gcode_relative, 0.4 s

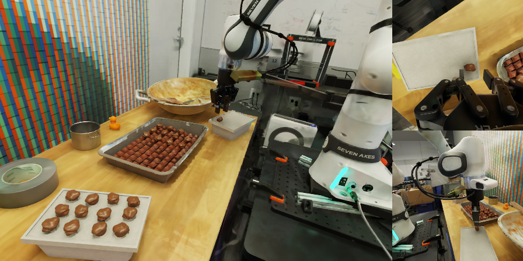R 424 -149 116, 1 0 -100, 43 90 0, 39. Camera 194 665 417, 34 -83 -44, -90 -42 11

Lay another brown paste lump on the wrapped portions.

G91 G1 X5.2 Y-3.1 Z-25.1 A0.0 B0.0 C0.0 S38.0
